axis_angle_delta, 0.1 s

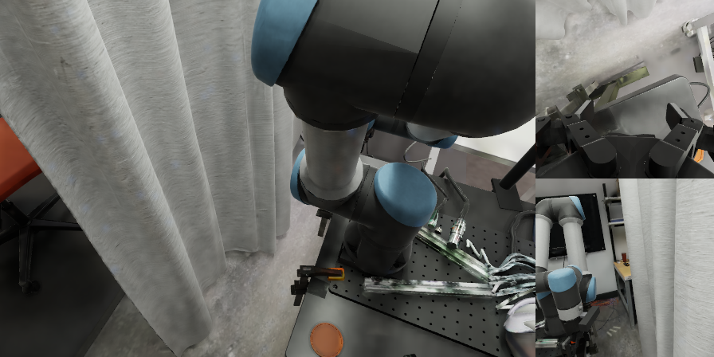R 123 -219 65, -1 2 -100, -45 -89 -1, 81. Camera 96 429 734, 24 -58 -78, -92 -38 0

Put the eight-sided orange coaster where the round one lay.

position: -6.9 -2.9 0.1; rotation: -0.06 0.01 -1.00 8.0; gripper: 8.1
